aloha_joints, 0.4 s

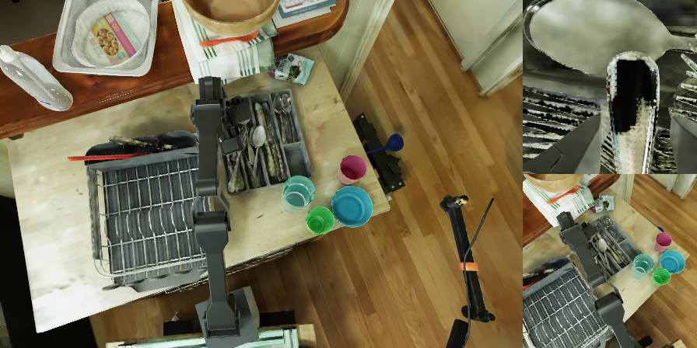R joints -16 140 128 -57 12 74, 529 -189 72, 28 -30 -91, -95 0 -30, 29. Camera 62 -118 1086, 27 -10 -96, -33 -94 0
[-0.280, 2.444, 2.237, -0.989, 0.209, 1.297, 0.34]

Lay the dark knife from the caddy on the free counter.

[-0.280, 2.453, 2.241, -0.992, 0.211, 1.297, 0.00]
